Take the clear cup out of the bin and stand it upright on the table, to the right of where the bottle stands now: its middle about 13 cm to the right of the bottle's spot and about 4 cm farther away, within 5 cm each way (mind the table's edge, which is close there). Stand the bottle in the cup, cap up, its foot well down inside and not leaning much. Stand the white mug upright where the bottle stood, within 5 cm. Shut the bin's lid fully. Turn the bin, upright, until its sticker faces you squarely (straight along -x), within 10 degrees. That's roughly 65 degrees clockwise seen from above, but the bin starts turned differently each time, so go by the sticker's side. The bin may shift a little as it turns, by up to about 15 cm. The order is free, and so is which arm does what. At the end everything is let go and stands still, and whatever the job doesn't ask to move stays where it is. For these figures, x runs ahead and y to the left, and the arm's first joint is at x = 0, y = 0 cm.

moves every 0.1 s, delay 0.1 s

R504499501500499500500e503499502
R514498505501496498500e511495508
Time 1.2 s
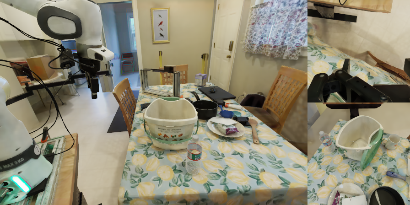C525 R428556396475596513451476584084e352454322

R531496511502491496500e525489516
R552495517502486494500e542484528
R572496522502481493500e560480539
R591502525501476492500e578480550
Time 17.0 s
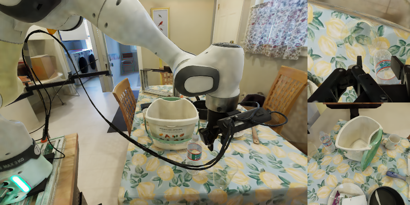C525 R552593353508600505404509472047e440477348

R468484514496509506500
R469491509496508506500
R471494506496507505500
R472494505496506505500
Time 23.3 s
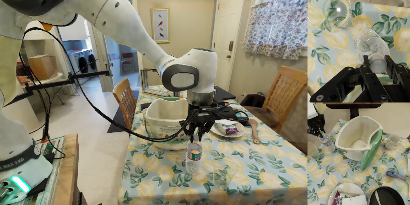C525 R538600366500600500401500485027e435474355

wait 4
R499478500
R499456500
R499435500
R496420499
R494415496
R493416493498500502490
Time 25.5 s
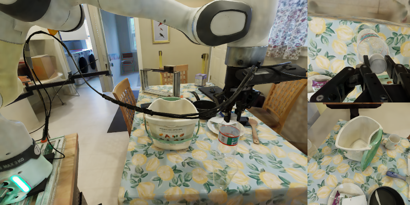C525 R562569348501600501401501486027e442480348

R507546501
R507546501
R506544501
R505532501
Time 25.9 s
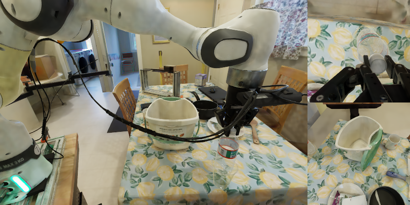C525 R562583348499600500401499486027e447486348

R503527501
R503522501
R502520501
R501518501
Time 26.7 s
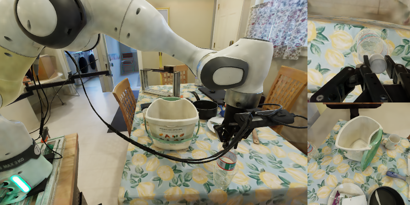C525 R563596348499600500401499486027e450492348

R500511501
R500510501
R500507501
R500505501
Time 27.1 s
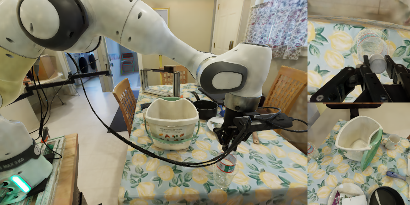C525 R563598348499600500401499486027e450493348

R500503501
R500502501
R500502501
hold
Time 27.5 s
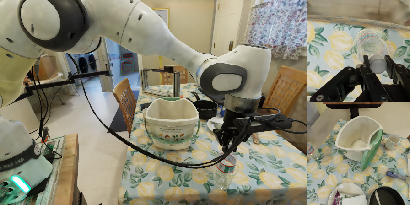C525 R563599348499600500401499486027e450493348

hold
hold
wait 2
R500499500499500500523
R500499500499500500523
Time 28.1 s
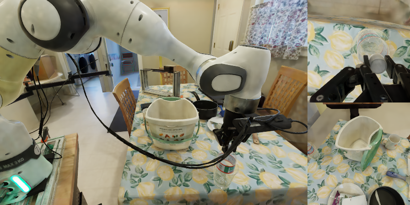C525 R563599348499600500401500486027e450493348

R500498500499500500523
R500498500499500500515
R499474502499503500506
R499451503499507500500
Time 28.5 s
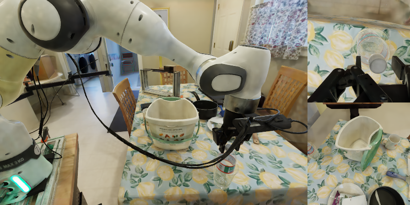C525 R564598349500600501401500486050e450492349

R495446517499510500500
R488448529499511501500
R482459538499511502500
R478476544498511503500
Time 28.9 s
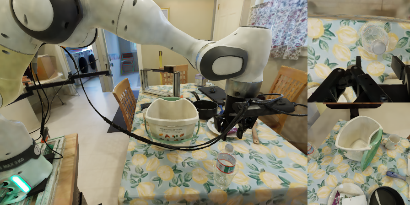C525 R565585355503600502400503493050e447488350

R475488544498510504500
R475495543497510504500
R478496528497508504500
R480495528497508503500
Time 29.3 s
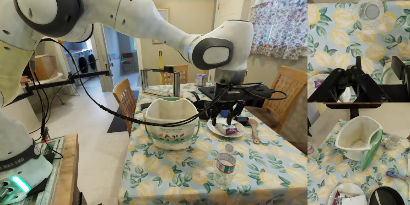C525 R561584371502600503400502501050e445486355

R480493528497508503500
R480493534497509502500
R482492527497508502500
R481493530497508502500
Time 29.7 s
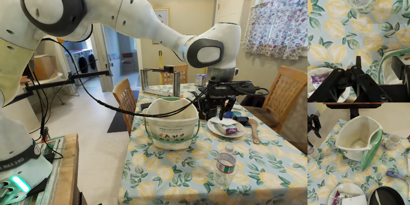C525 R558584381501600503400501507050e444485359

R482495531497508502500
R482496533497509501500
R483496527497508501500
R485497524497507501500
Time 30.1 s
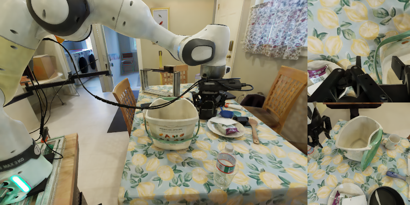C525 R554584393500600503401500512050e442485363

R488497519497506501500
R490497515497506501500
R491498513497506500500
R492498511497505500500
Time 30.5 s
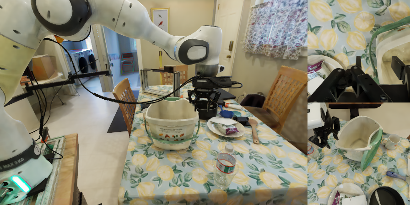C525 R552585399500600503401500516050e441485366

R493499509497504500500
R494499507497504500500
R495499506497504500500
R496500506497504500500
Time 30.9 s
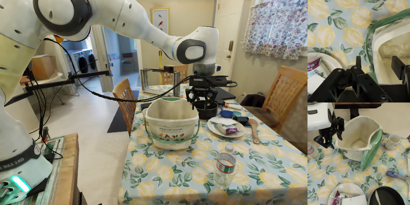C525 R550585403500600503402499518050e440485367

R496500506497504500500
R497500504497504500500
R498500501497503500500
R499500499497503500500
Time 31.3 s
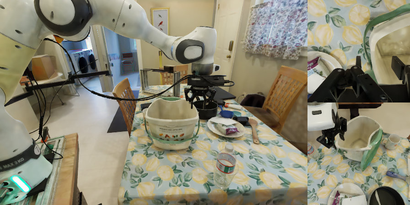C525 R550585405500600503402499519050e440485368

R499500498497502500500
R499499498497502500500
R500499498497502500500
R500499497497502500500
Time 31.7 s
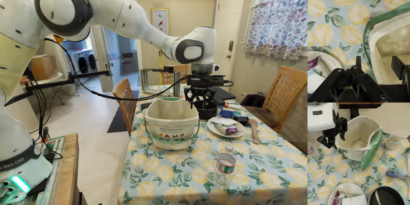C525 R549585405500600502402499521050e440485368

R500499497497501500500
R500499497
R499500498
hold
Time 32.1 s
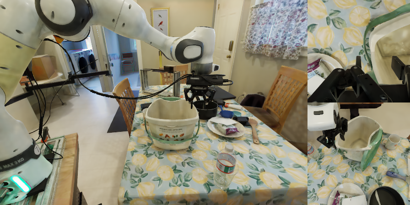C525 R550585405500600500402500521050e440485369

hold
hold
hold
hold
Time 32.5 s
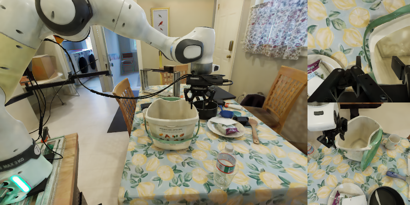C525 R549585404500600500402500522050e440485369

hold
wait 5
R500509500
R500517499
R500522499500501500500
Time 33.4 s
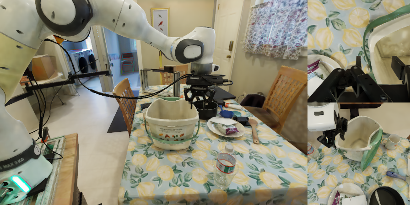C525 R549586404499600499402499521050e440486369

R501522499
R503519500
R505515501502501497500
R505512501502501497500
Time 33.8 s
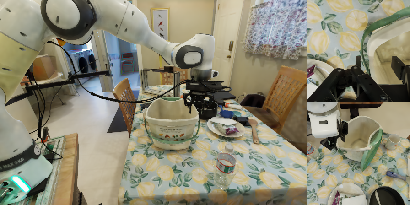C525 R548592404497600498402498521050e441488370

R505511501502502497500
R504511501502502498500
R503511501502502498500
R503509501502501498500
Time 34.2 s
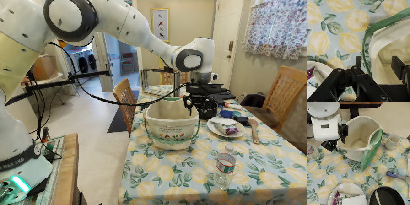C525 R548595403497600498402498522050e442489370

R504506502502501497500
R504503502503501497500
R504502502503501497500
R503501502503501498500
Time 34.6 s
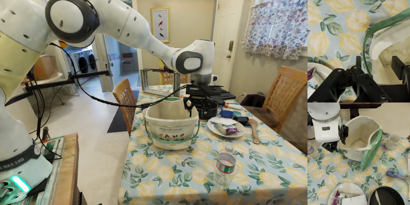C525 R549596403498600498402498522050e442490370

R503501502502501498500
R501502501502501498500
R500502501
R498501501
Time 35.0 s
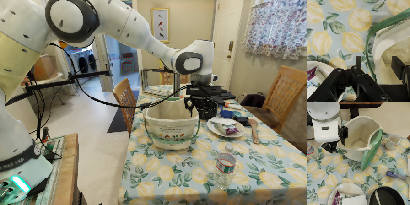C525 R550597404500600498403501522050e442490370

R497499501
R497497501
R497496501
R498496501
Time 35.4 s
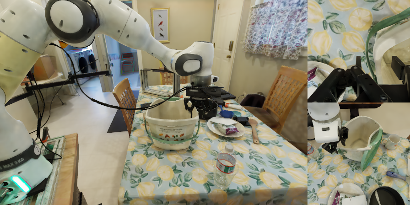C525 R550597404500600499403501523050e442490370

R498497500
R498498500
hold
hold
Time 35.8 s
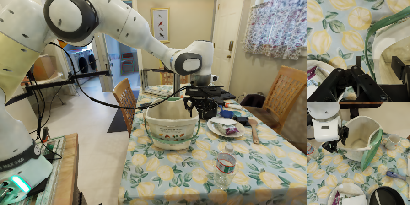C525 R549596404500600500403500523050e442489370

hold
hold
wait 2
R501500500500500500460
R501500500500500500460
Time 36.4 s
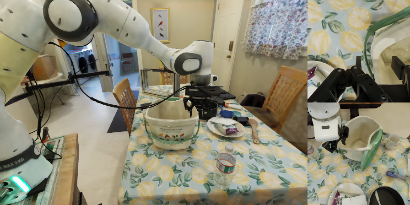C525 R549597404500600500403500523047e442489370

R501500500500500500460
R501500500500500500463
R501500500500500500473
R501500500500500500483
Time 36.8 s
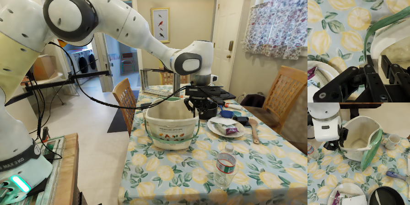C525 R549597404500600500403500523015e442489370

R501500500500500500486
R501500500500500500486
R501500500500500500486
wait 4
R499500486500506500490
R498499471500511500490
R492499460500517500490
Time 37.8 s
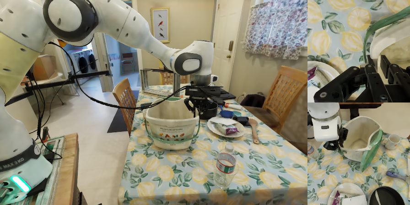C525 R549597402500600500404500526014e442488369

R486499454500521500490
R477499456499522500490
R469499460499522500490
R461499467499522501490
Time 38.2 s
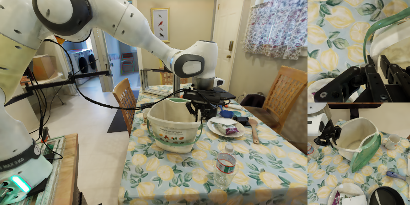C525 R548597390500600501412500547014e440484366

R455499472499522501490
R449499478499522501490
R446499482499522500490
R442499487499523500490
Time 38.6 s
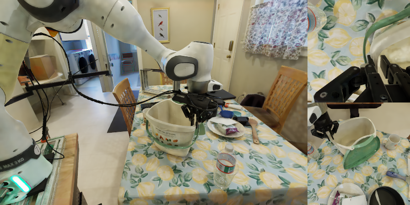C525 R539596383500600500424500565014e434476364

R439499490500523500490
R437499494500523500490
R436499496500522500490
R435499500500522501490
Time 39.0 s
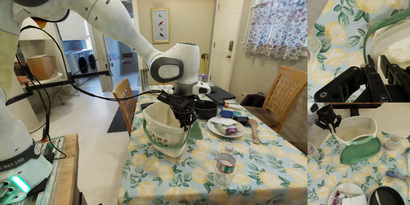C525 R525596380500600500441500581014e426468363

R435499502500521501490
R438499503500519500490
R445498503500517500490
R451499502500514500490
